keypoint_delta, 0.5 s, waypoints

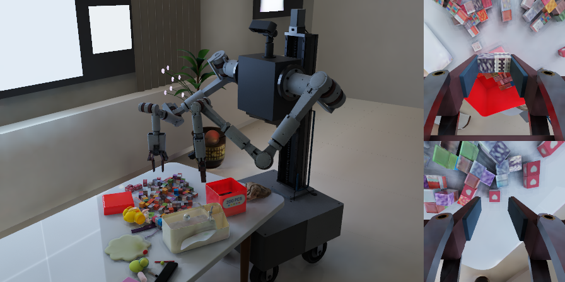R -271 843 1893, 0 100 0, -100 0 5, 37. L -36 759 1619, 10 100 1, -2 -1 100, 39. Camera 915, 0 34 94, 100 0 0

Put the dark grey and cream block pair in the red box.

R500500500504500500495500501 L581515482470500499521500521
